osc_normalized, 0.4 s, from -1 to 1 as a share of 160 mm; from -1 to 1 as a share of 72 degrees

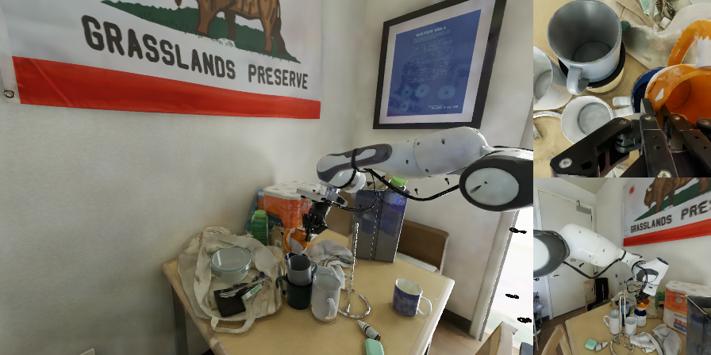R 771 -11 188, 5 46 -89, 98 -18 -3, 7. Camera 279 604 604, 75 -62 -22, -63 -78 1

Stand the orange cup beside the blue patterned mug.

[-0.002, 0.001, -0.004, -0.001, 0.002, 0.000, 1.00]
